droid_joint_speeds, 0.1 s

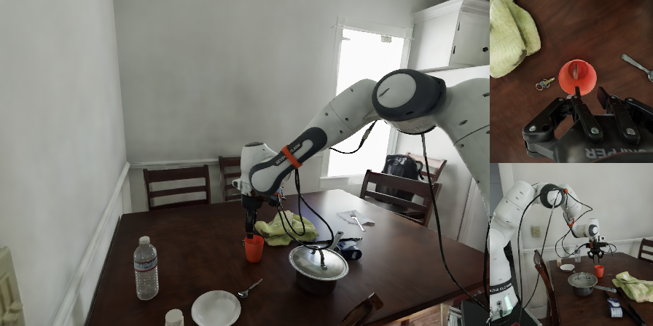R joints -31 38 26 -99 -27 136 -21, 673 -108 125, 5 -8 -100, -51 86 -9, 36. Camera 179 566 581, 61 -77 -22, -78 -62 3

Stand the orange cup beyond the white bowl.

[0.04, -0.03, -0.03, -0.07, -0.05, 0.06, 0.07, 0.60]
